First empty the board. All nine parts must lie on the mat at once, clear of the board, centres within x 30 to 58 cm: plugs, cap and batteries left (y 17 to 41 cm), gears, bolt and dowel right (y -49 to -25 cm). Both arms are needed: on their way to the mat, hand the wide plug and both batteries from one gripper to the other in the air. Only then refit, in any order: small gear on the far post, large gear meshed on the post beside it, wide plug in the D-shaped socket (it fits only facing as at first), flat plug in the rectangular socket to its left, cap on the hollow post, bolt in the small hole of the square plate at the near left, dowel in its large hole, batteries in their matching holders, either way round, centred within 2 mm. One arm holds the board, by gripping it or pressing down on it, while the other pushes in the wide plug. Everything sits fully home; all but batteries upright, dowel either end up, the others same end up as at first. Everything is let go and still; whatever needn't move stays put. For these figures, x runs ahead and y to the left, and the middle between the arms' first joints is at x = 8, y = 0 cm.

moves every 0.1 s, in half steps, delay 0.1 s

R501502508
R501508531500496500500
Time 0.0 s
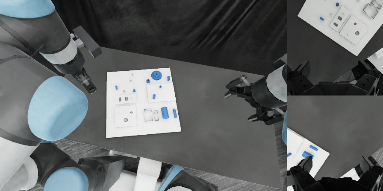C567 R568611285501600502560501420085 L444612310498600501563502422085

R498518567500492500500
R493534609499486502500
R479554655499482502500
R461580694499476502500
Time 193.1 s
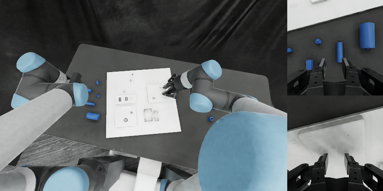C567 R522681332451587510481500402030 L416674322525597495481500402029

R497506495
R497506495
R498506496
R498504496
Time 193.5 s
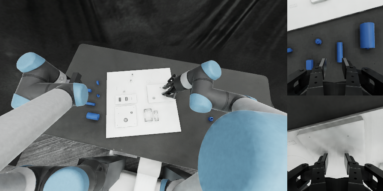C567 R522682332451587510481500402030 L416674322525597495481500402029

hold
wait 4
L499506517501500508500
L501520557503502528500
L505528596508500547500
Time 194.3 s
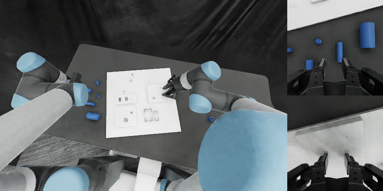C567 R522683331451587510481500402030 L416675322524597495481500402029

L510528610512500553500
L510520590512500543500
L510512561508500529500
L507506536506500515500
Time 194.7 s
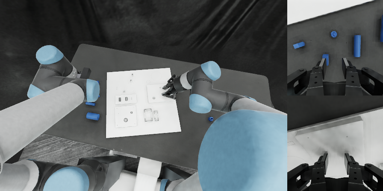C567 R522683331451587510481500402030 L417678332507600498481499402029

L505502519502500507500
L503500510
L502500507
hold
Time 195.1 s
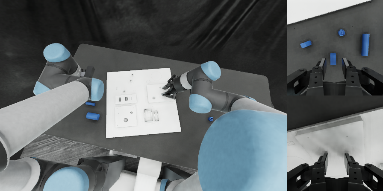C567 R522683331451587510481500402030 L417678336500600500481500402029

hold
hold
hold
hold
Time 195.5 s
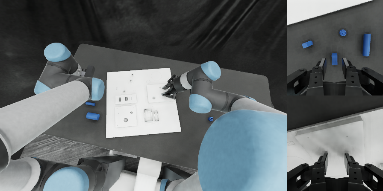C567 R522683331451587510481500402030 L418678336500600500481500402029

hold
L500502497
L500504497
L498506499
L498508499
L498510499
L500510497
L498510496
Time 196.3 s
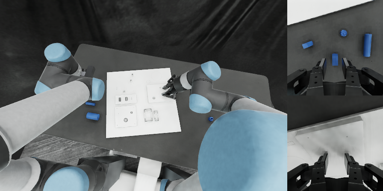C567 R522683331451587510481500402030 L418679337500600500481500402029

L498510496
L498510496
L498510496
L498510496
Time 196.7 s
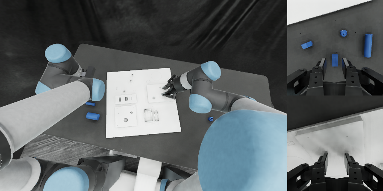C567 R522683331451587510481500402030 L418680336500600500481500402029

L500510497
L500510497
L498512499
L498512499
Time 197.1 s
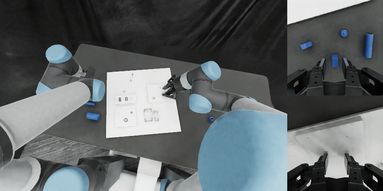C567 R522683331451587510481500402030 L418681336500600500481500402029

L498512496
L498510496
L498510496
L498510496
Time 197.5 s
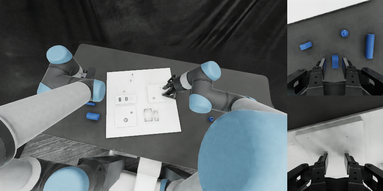C567 R522683331451587510481500402030 L418682336500600500481500402029

L498510496
L498510496
L498510496
L500510497
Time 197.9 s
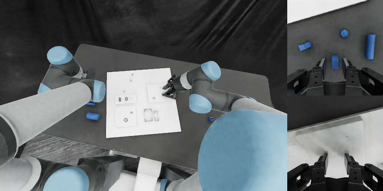C567 R522683331451587510481500402030 L418683336500600500481500402029

L498512499
L498510499
L498508496
L498506496
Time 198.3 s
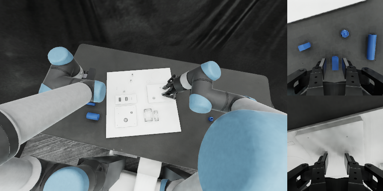C567 R522683331451587510481500402030 L418684337500600500481500402029

L498504496
L498504496
L498504496
L500502497
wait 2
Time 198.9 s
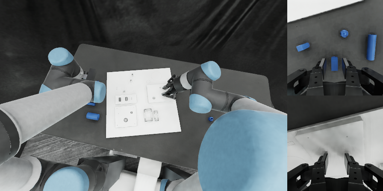C567 R522683331451587510481500402030 L417685336500600500481500402029

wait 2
L500500500500500500471
L500500500500500500471
L500500500500500500471
hold
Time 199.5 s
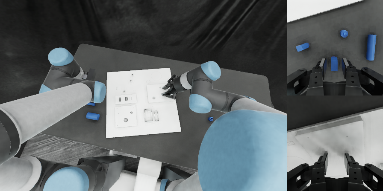C567 R522683331451587510481500402030 L417685336500600500481500402022

L500498500500500500485
L500498500500500500489
L500488500500500500489
L500478500502500501489
L500458500502484501490
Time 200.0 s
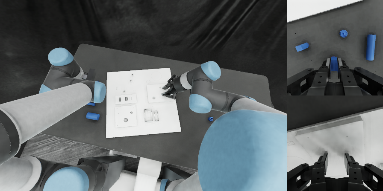C567 R522683331451587510481500402030 L417684336500600499481500402011

L500440503502466501490
L509432502502452501490
L517428501500440500490
L528436497501436498490
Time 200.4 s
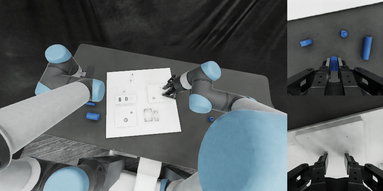C567 R522683331451587510481500402030 L418679335500600499492499400011

L537444496501432498490
L531460496503448500490
L522472497503464500490
L514482501503480500490
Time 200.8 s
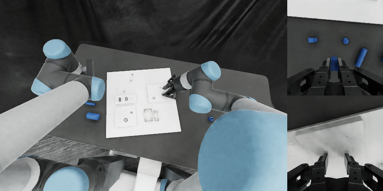C567 R522683331451587510481500402030 L421673335500600499518499402011

L508490503502490501490
L503494502
L502496501
L500496503
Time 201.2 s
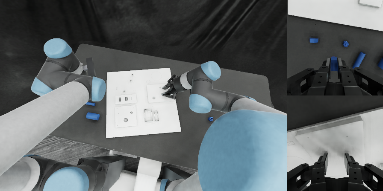C567 R522683331451587510481500402030 L422671335500600500524500403011

L500496503
hold
hold
hold
